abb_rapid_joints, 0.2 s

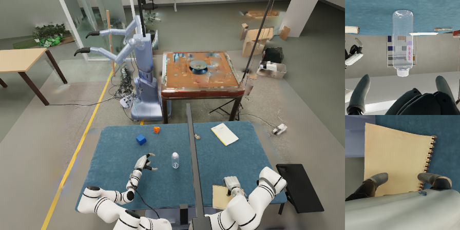R joints 35 -76 -22 -129 -43 94 -43, 227 -313 64, -14 13 -98, 99 -3 -15, 52, tips 4 93 129, -4 138 140, -16 84 83, -30 82 72, -46 85 63. L joints -32 -81 -13 -100 54 59 -5, 425 159 136, 20 -95 -24, 98 21 0, 92, tips 25 69 142, 32 150 143, 36 81 84, 45 81 68, 59 83 57. Camera -127 42 1236, 67 -3 -74, -7 -100 -3
T_ROB_R: MoveAbsJ [34.8,-76.4,-22.0,-128.5,-42.7,93.6,-42.6], vmax, fine, tool0;
T_ROB_R: g_MoveTo 51.7;
T_ROB_R: Set_thumb [3.8,92.5,129.3];
T_ROB_R: Set_index [-3.9,138.0,139.5];
T_ROB_R: Set_middle [-16.4,83.6,83.3];
T_ROB_R: Set_ring [-29.8,82.5,71.6];
T_ROB_R: Set_little [-46.0,85.4,63.2];
T_ROB_L: MoveAbsJ [-32.3,-81.2,-13.2,-100.0,54.2,58.7,-5.1], vmax, fine, tool0;
T_ROB_L: g_MoveTo 92.1;
T_ROB_L: Set_thumb [25.4,69.3,142.0];
T_ROB_L: Set_index [31.7,149.9,143.4];
T_ROB_L: Set_middle [35.6,81.0,84.3];
T_ROB_L: Set_ring [44.9,81.0,67.6];
T_ROB_L: Set_little [59.1,82.7,56.6];

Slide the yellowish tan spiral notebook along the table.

T_ROB_R: MoveAbsJ [21.3,-85.2,-28.1,-124.0,-58.8,109.5,-46.6], vmax, fine, tool0;
T_ROB_R: g_MoveTo 58.0;
T_ROB_R: Set_thumb [3.8,93.0,128.8];
T_ROB_R: Set_index [-3.9,137.7,139.5];
T_ROB_L: g_MoveTo 98.0;
T_ROB_L: Set_thumb [25.3,69.7,141.8];
T_ROB_L: Set_index [31.8,149.6,143.4];
